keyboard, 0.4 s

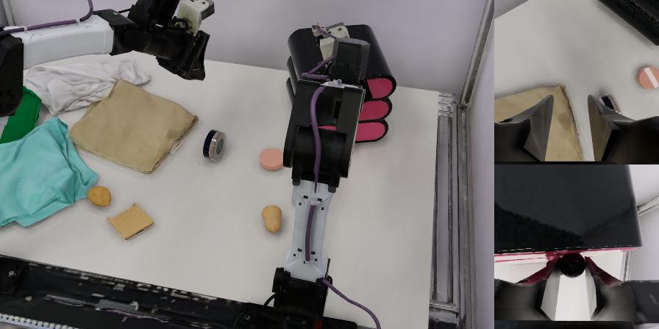R 212 888 1131, 15 46 88, 93 -36 2, 30. L -111 870 1188, 54 61 58, 72 1 -69, 41. Camera 1048, 0 70 72, 100 0 0

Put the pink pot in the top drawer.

R> a39 w5 e17 l1 x15 L> a1 f14 w1 k1 j1 x1
